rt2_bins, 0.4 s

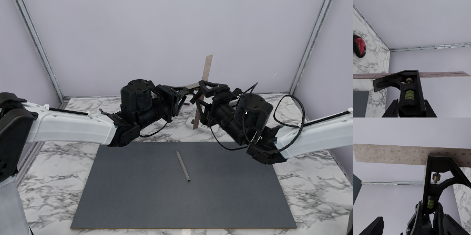R 355 -50 284, 86 49 10, 7 9 -99, 67. L 387 2 261, 72 -69 -7, -1 -11 99, 26. Camera -186 36 656, 76 -2 -65, -3 -100 -1

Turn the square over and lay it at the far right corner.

0 130 129 128 128 128 128 73 128 128 128 128 128 128 255
